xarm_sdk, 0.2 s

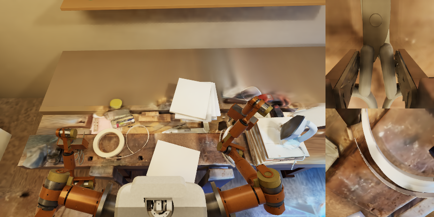R 431 -460 234, 1 1 -100, -72 -70 -1, 84. L 330 551 99, 1 0 -100, 0 -100 0, 24. Camera -88 -22 1299, 52 2 -85, 0 -100 -2
right.set_servo_cartesian([430.7, -459.8, 234.0, -179.2, -0.2, -45.7])
right.set_gripper_position(848)
left.set_servo_cartesian([329.6, 551.3, 98.8, -179.9, -0.5, 0.0])
left.set_gripper_position(246)

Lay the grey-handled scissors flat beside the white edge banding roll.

right.set_servo_cartesian([430.8, -461.7, 235.7, -179.2, -0.1, -45.7])
left.set_servo_cartesian([328.9, 551.2, 88.1, -180.1, -0.2, -0.2])
left.set_gripper_position(2)
